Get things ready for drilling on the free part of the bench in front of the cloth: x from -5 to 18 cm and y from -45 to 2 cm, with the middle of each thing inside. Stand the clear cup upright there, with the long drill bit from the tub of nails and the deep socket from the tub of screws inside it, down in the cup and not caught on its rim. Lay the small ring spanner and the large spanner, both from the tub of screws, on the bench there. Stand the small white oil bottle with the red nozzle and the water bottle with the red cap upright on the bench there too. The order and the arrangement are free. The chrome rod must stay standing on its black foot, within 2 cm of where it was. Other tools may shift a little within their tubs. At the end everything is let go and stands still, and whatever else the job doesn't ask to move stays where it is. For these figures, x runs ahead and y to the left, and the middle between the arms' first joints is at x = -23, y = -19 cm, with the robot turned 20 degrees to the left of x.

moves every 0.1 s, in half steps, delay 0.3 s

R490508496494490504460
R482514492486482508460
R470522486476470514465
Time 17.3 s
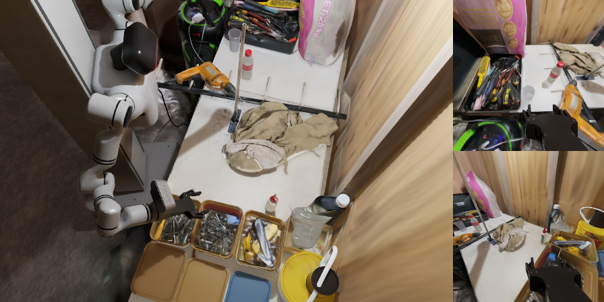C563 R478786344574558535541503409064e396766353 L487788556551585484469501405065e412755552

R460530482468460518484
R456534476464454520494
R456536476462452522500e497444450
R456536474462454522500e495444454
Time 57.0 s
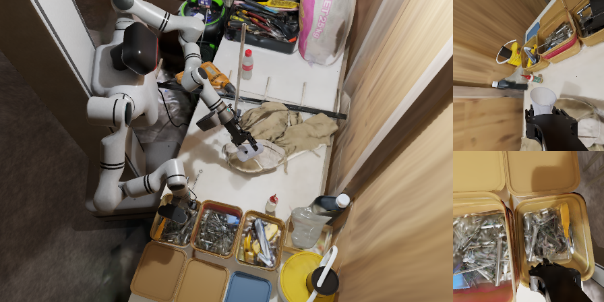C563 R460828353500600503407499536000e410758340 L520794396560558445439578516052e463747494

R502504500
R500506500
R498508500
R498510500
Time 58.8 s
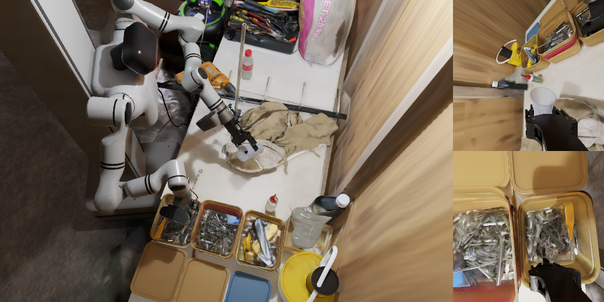C563 R461830353501600503406500533000e410758341 L520794396560558445439578516052e463747494

R484502504
R482502504
R480502504
R482502504
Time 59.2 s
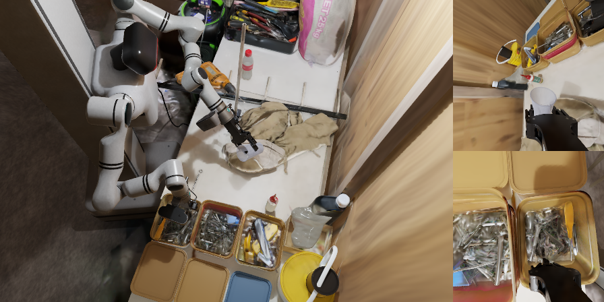C563 R460830353502600503406501533000e408758341 L520794396560558445439578516052e463747494

R484502504
R490502504
R492502502
R494502502
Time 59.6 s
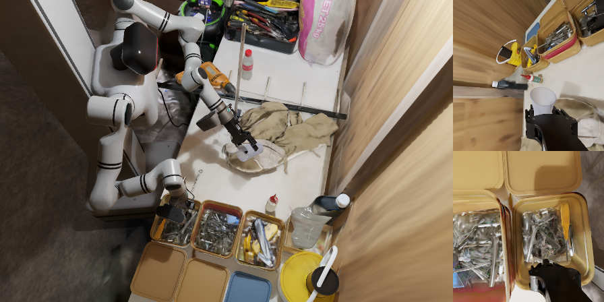C563 R458830353502600503406501533000e406758341 L520794396560558445439578516052e463747494

R496502502
R500500500
hold
hold
hold
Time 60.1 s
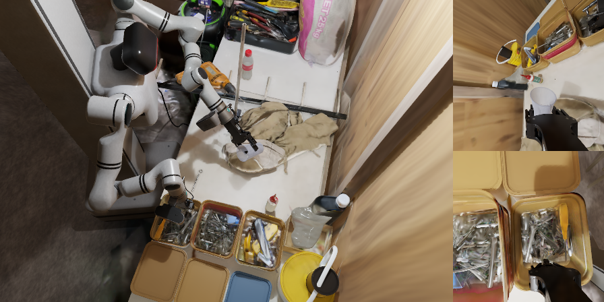C563 R457830353501600503406500534000e406758341 L520794396560558445439578516052e463747494

hold
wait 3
R498490500500510500540
R496480500500518498540
R498486502500512498540
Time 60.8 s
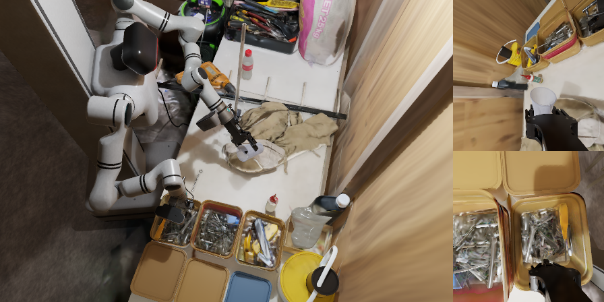C563 R457830353501600503406500534000e406758341 L520794396560558445439578516052e463747494

R498496500500504500525
R502498500500500500513
R502498500500500500505
hold
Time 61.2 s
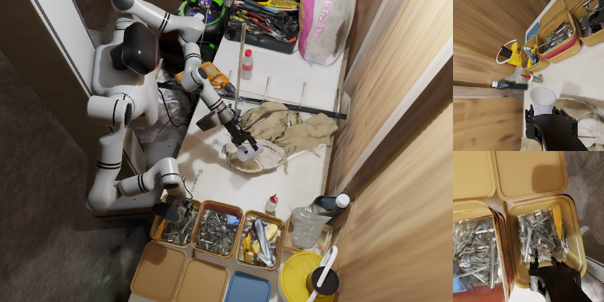C563 R456827353501600503409500541041e406758341 L520794396560558445439578516052e463747494

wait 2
R498500500
R496500502
R492498502500498500500
R490500504
R490500504
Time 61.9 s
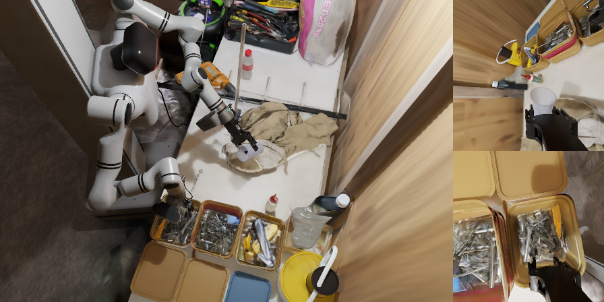C563 R456827354501600503409500541053e406758341 L520794396560558445439578516052e463747494

R492504502
R494510502
R494512502
R500500500
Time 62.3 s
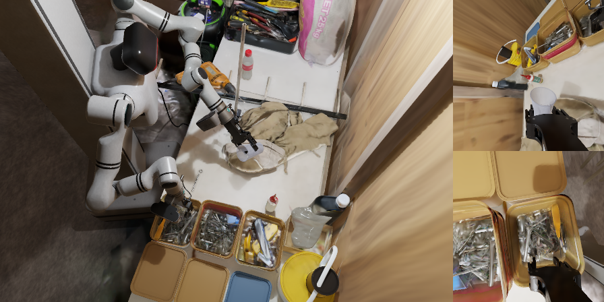C563 R456827354502600503408501540053e405758341 L520794396560558445439578516052e463747494

R500500500
hold
hold
hold
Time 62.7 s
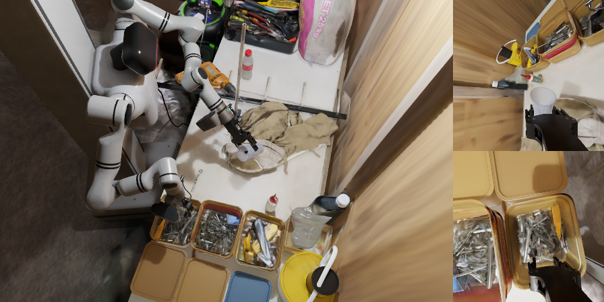C563 R455828354502600503408500540053e404758342 L520794396560558445439578516052e463747494

R496502504500498500500
R494502506500496502500
R494502508500494502500
R494504506
R494506502
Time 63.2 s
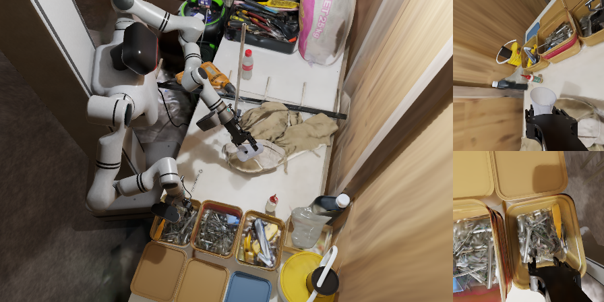C563 R455828354501600503408500540053e405758342 L520794396560558445439578516052e463747494

R496508502
R496508502
R496508502
R496508502
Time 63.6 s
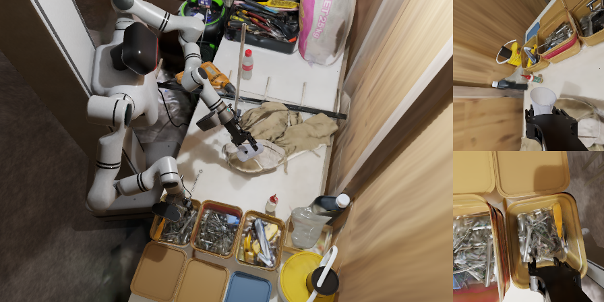C563 R455829354501600503407500537053e405759342 L520794396560558445439578516052e463747494

R496508502
R496508502
R500500500
hold
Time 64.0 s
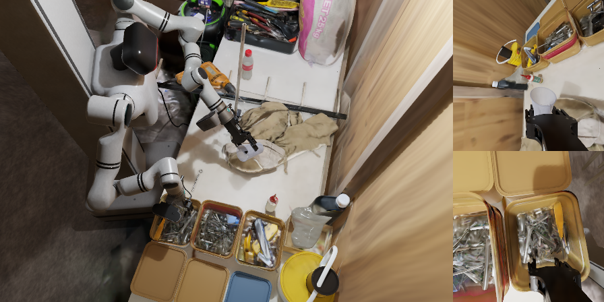C563 R455830355501600503407500537053e404759342 L520794396560558445439578516052e463747494

R500500500
R500498500
R500496500
R500496500
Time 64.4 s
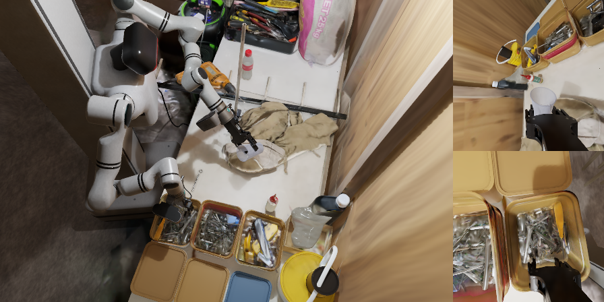C563 R455830354501600503407500537054e405759342 L520794396560558445439578516052e463747494

hold
hold
hold
R496498500500500498494
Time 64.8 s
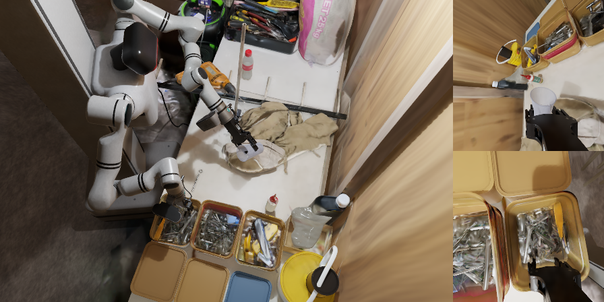C563 R455829354500600503407499537054e405759342 L520794396560558445439578516052e463747494

R494500498500500498494
R494502498500500500487
R500502500500500500487
R500500500500500500487
R500500500500500500487
R500500500500500500494
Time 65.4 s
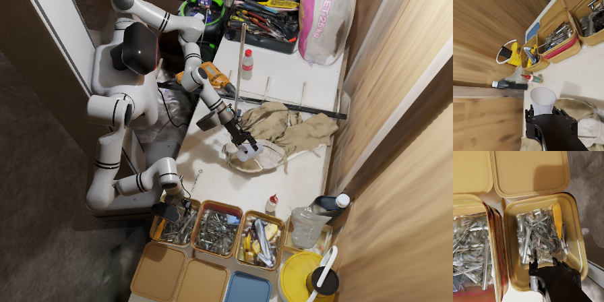C563 R454829354501600503407500537046e404759342 L520794396560558445439578516052e463747494

R500488500500500500494
R500474500500500500494
R500472488500498500504
R498478478
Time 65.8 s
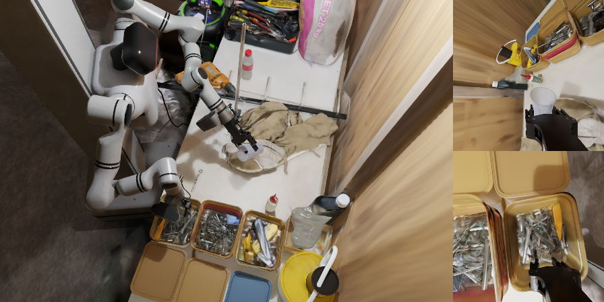C563 R454829354501600503407500537041e404758342 L520794396560558445439578516052e463747494

R496486470
R494492466
R496496478
R498498492
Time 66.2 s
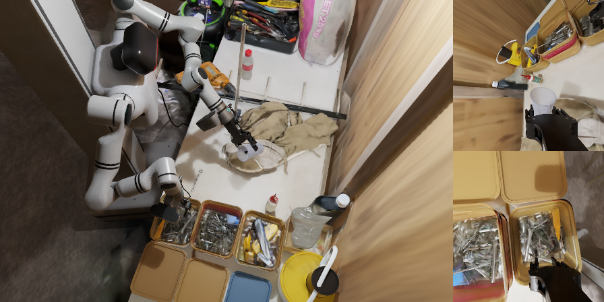C563 R455824352501600503407500536041e404756340 L520794396560558445439578516052e463747494

hold
hold
hold
hold
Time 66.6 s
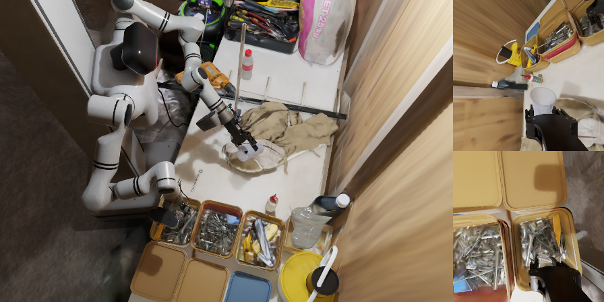C563 R454823348501600503407500537041e403754338 L520794396560558445439578516052e463747494

R494500480498502500500
R486498460
R481498446496502502500
R481500444
R486508462496502502500
R490518476
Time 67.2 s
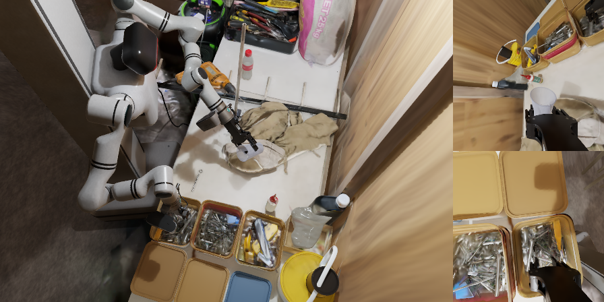C563 R453823343501600502407500537041e401753338 L520794396560558445439578516052e463747494

R496514492
R496506498
R496502500
R496502500
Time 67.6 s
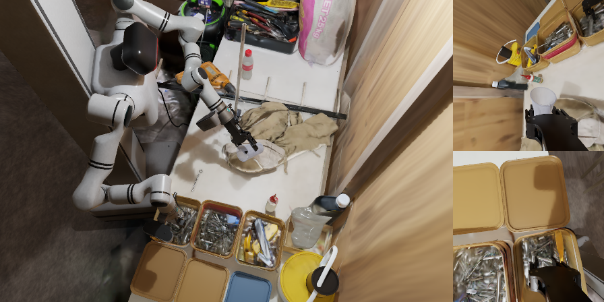C563 R451825336500600500407501537041e399751337 L520794396560558445439578516052e463747494

R496502502
R496502502
R498502500
R498502500
R498502502500500500514
R498502502500500500510
R498502502500500500506
hold
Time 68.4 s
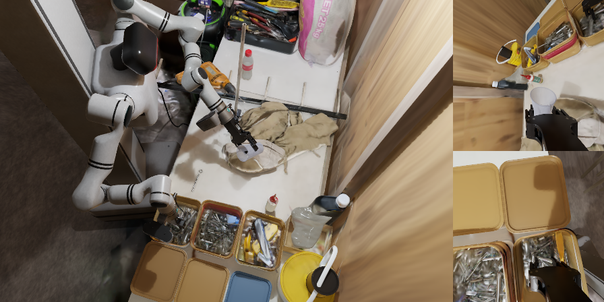C563 R450825336501600500407501538042e398751337 L520794396560558445439578516052e463747494

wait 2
R498490502500492500500
R496476502500484500500
R498478500500466500500
R498486500500452500500
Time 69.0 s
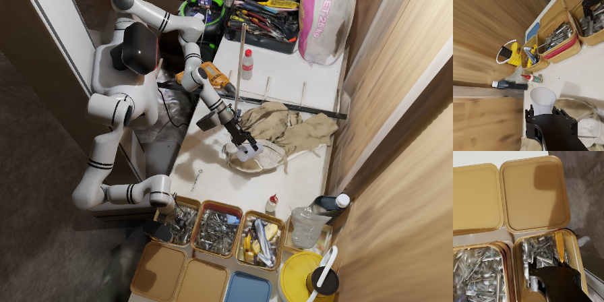C563 R450825336501600499407501538050e398751338 L520794396560558445439578516052e463747494

R498490502500446500500
R496492502498444500500
R498494502498444500500
R498496502500444500500
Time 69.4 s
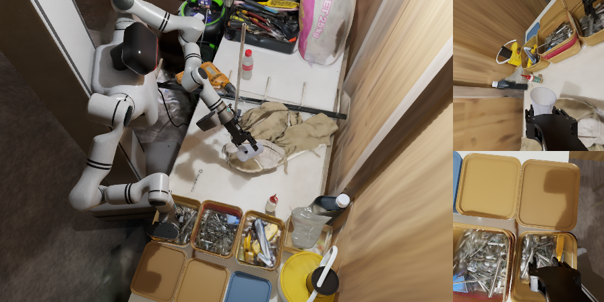C563 R450822336500600500400500510050e398747335 L520794396560558445439578516052e463747494

R498496502500444500500
R498496502500444500500e496492498
R498494502500444500500e496494498
R498496504500446498500
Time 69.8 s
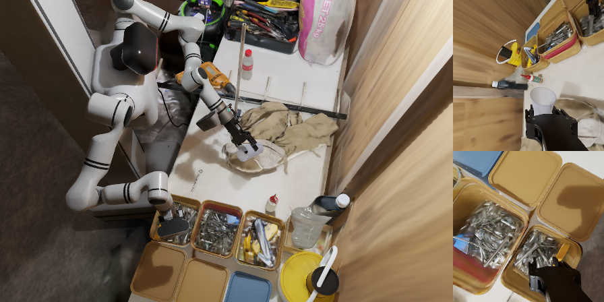C563 R449821337500600500405500467050e397743333 L520794396560558445439578516052e463747494

R498496502498454498500
R498498502498462500500
R500498502500472500500
R500498502500482500500
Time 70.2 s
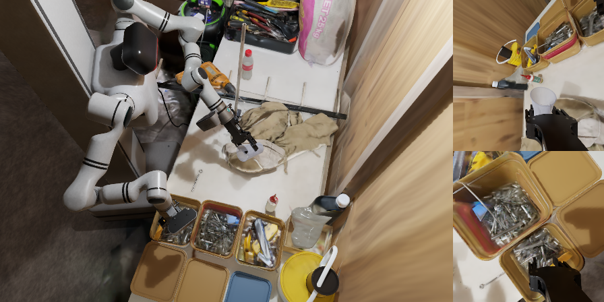C563 R448820338500600500426500433050e396741333 L520794396560558445439578516052e463747494

R500498500500492500500
hold
hold
hold
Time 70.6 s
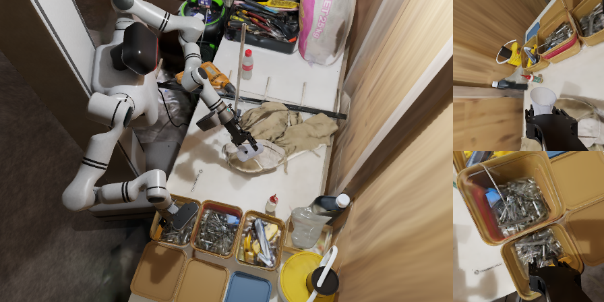C563 R448820338500600500439500421050e396740332 L520794396560558445439578516052e463747494

R504500498500500498471
R504504496500500500471
R504506494500500500481
R506506494
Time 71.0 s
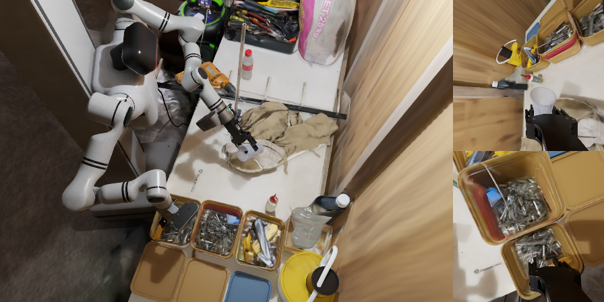C563 R448820338500600500440500420045e396739332 L520794396560558445439578516052e463747494

R506504496
R506504496
R508506496
R508506496
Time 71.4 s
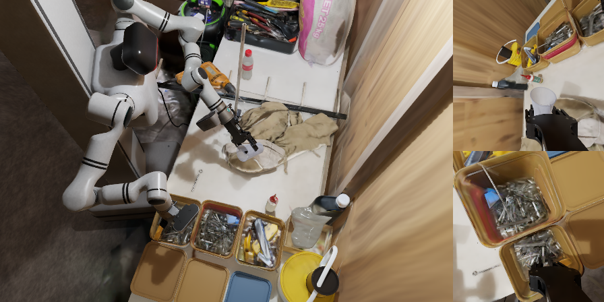C563 R448821337500600500439500420022e396740332 L520794396560558445439578516052e463747494

R508506496
R504504496
R504506498
R504508498
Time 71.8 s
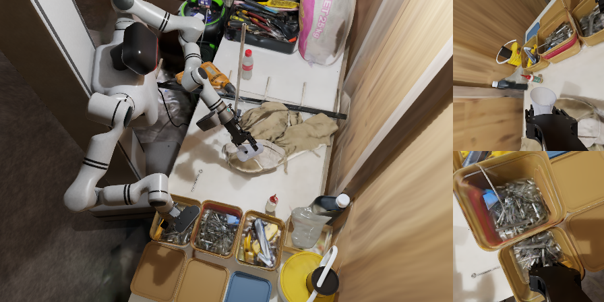C563 R449822336500600500440500420022e397740332 L520794396560558445439578516052e463747494

R504508498
R506508498
R506510500
R504510500
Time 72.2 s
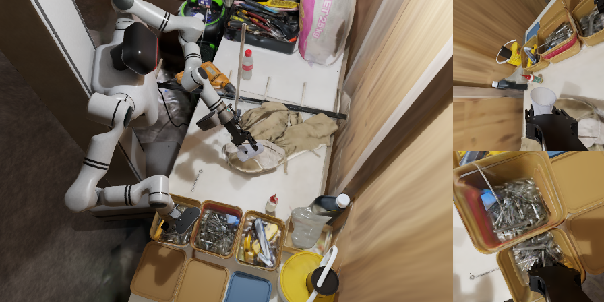C563 R449823335500600500440500420022e397741332 L520794396560558445439578516052e463747494

R502510500
R502508500
R502508502
R502508502
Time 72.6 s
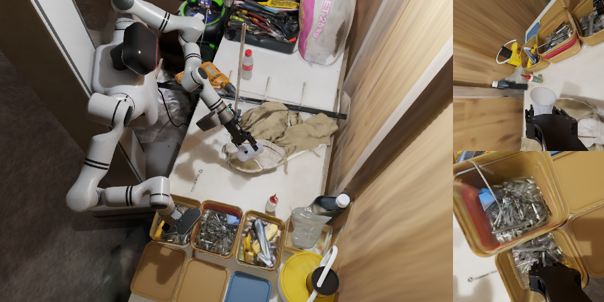C563 R450825334500600500440500420022e397741332 L520794396560558445439578516052e463747494

R502510502
R504508500
R500500500
hold
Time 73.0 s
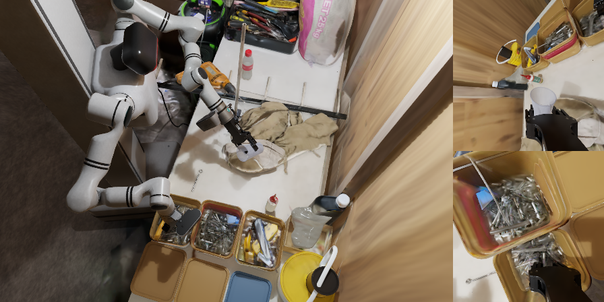C563 R450826334500600500440500420022e397742333 L520794396560558445439578516052e463747494

R500498500
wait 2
R500506500500500500492
R500512500500500500492
R500510502500500500488
R498508502500500500490
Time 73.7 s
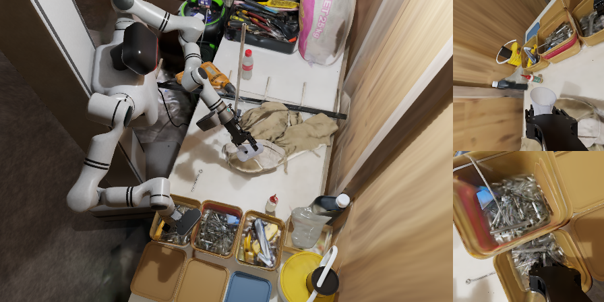C563 R450826334500600500440500420020e397742333 L520794396560558445439578516052e463747494

R496506498500500502493
R496504496500500502494
R496504496500500502495
R496504498498502502495
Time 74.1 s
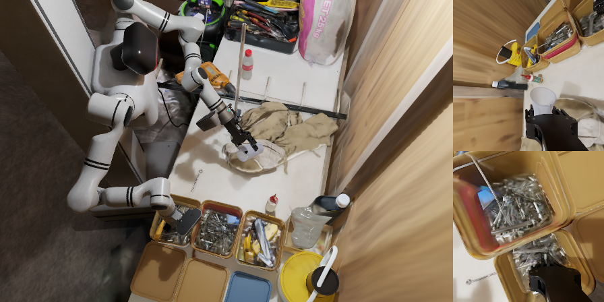C563 R451827335501600500440501420007e397743333 L520794396560558445439578516052e463747494

R496504498
R496504498
R496504498
R496504498
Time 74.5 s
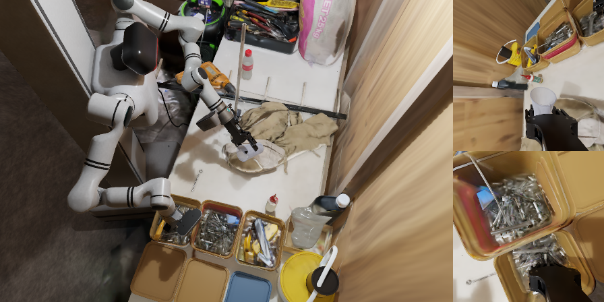C563 R451827335501600500440501420007e398743333 L520794396560558445439578516052e463747494

R496482498
R496458498
R512430512500488494494
R522416526500476488494
R545418551502462480494
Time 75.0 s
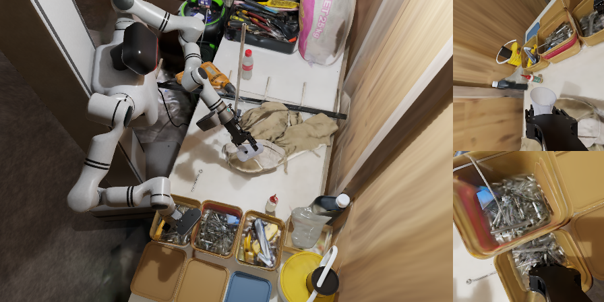C563 R450825335500600500439500421007e398742332 L520794396560558445439578516052e463747494

R563426567504454476494
R581436579504450474494
R591444581504448474494
R597452583504448472494e566518493
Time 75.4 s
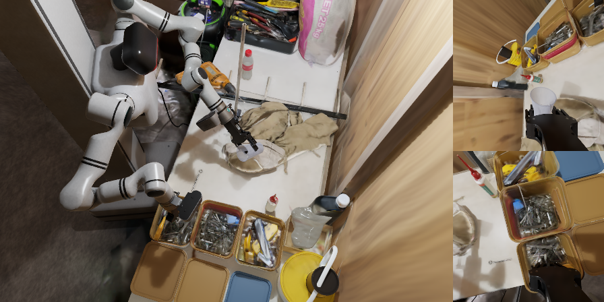C563 R457809343511599502457507410007e398736330 L520794396560558445439578516052e463747494

R601456581502450470494e570524499
R601460585500450468494
R603462585498452466494
R603464589496454464494
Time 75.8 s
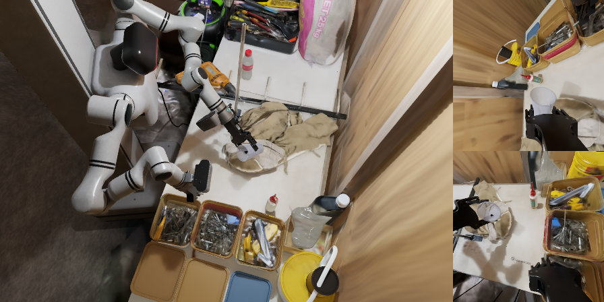C563 R475798359527596512494514401007e408736328 L520794396560558445439578516052e463747494

R601466589496454464494
R587470583496460468494
R573474571498468474494
R549482551500476482494
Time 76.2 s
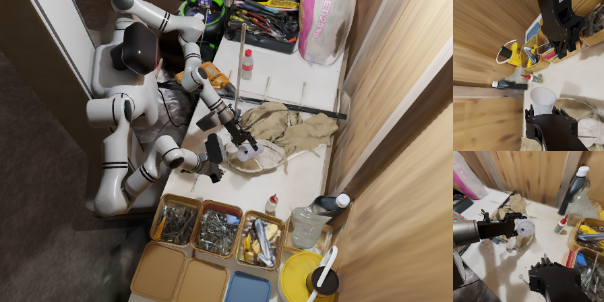C563 R495791376543588522531509405007e421740329 L520794396560558445439578516052e463747494

R534488532500486490494e526518516
R516496516500494496494e516514510
R506498508
hold
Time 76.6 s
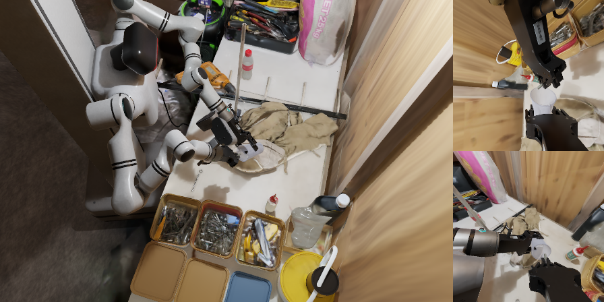C563 R508787388551581531551500414007e430743332 L520794396560558445439578516052e463747494

hold
R512506508
R524514516
R526516522
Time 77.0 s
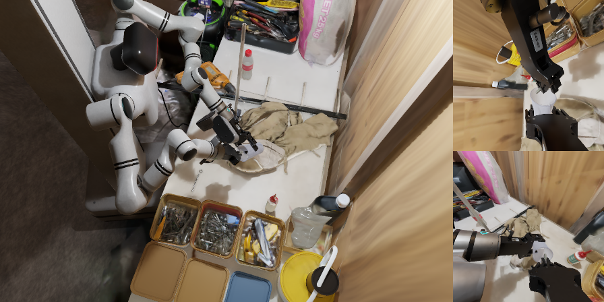C563 R509787389551580532553500415007e432745333 L520794396560558445439578516052e463747494

R526514522
R516508514
R506500506
R502500502
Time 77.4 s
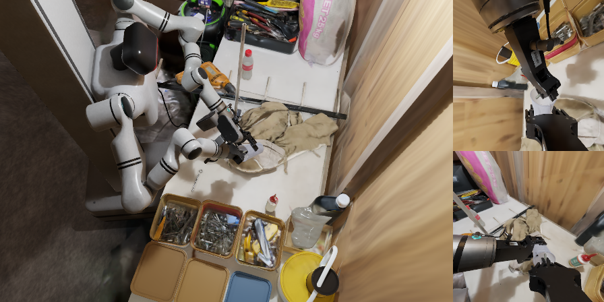C563 R513790391551580531553500415007e435747335 L520794396560558445439578516052e463747494

hold
R502500502500500500514
R500500502500500500510
R500500502500500500507
hold
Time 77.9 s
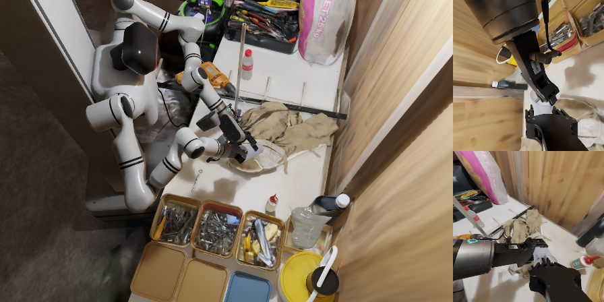C563 R514790393551580532553500415007e436747336 L520794396560558445439578516052e463747494

hold
hold
R484484490
R470468482
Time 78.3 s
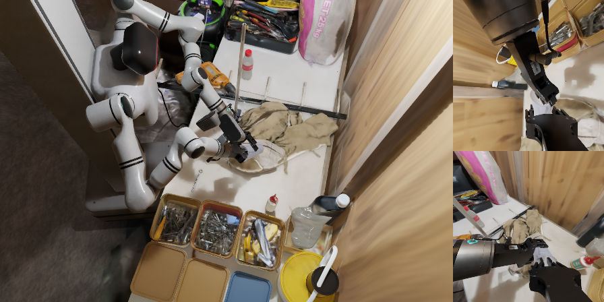C563 R514790393551580532553500415016e437747336 L520794396560559445439578516052e463747494

R461478440496516512500
R455496408494530526500 Le514476504
R461512384494536532500 L482498510492498508500e514478522
R469522378494538534500 L466492520486498514500
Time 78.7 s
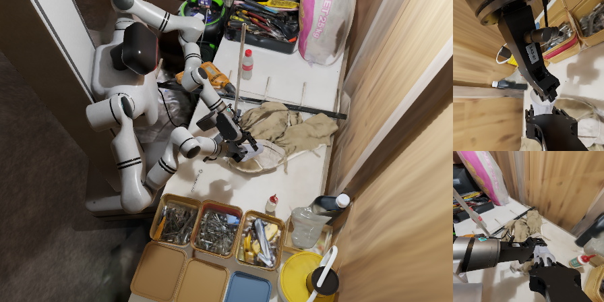C563 R512787392551580532553500415016e435746334 L520794396560559445439578516052e463747494

R471526372494542536500 L442502537478492528500
R471524376494540534500 L427506551474488538500
R473534382494542536500e524482502 L417510555470486544500
R475544386492544540500e540488510 L415516559465484548500
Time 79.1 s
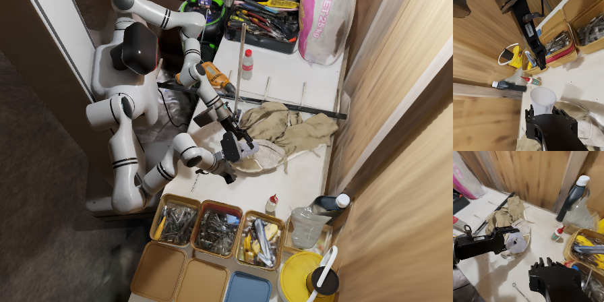C563 R504789367537591516526507404016e433737330 L515793398556558441433574510052e464746500

R483550412494538536500 L419534557465486548500
R489552430494534530500 L423546555465486548500
R494542456496524522500 L431566553465486550500
R496532474498516514500 L439578547463486550500
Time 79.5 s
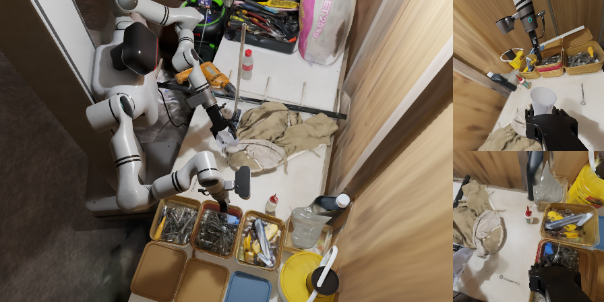C563 R498798343514599503494504400016e438733330 L498794408544558431415551488052e456755516

R500514490500506506500 L460590542470488544500
R500504496 L470592534474490538500
L486568520484492522500
L496546510494496510500
